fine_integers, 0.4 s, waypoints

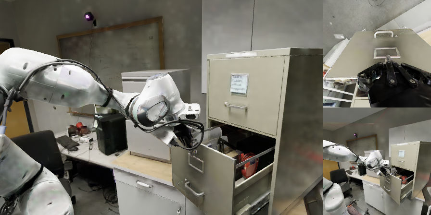R 430 -280 387, 37 -20 -90, 48 88 0, 0. Camera -182 -543 738, 81 54 -24, 54 -84 -4
43018,-27960,38716,6780,26254,-1484,0

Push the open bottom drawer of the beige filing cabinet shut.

51741,-31973,39027,6498,25240,-1833,3
